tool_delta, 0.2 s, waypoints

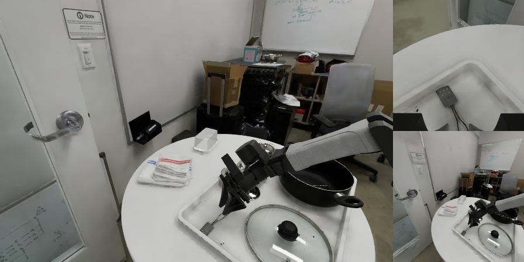R 98 523 457, -78 59 -21, -25 1 97, 29. Camera 579, 1 46 89, 100 -1 0

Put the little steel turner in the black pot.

R500498500501500500499
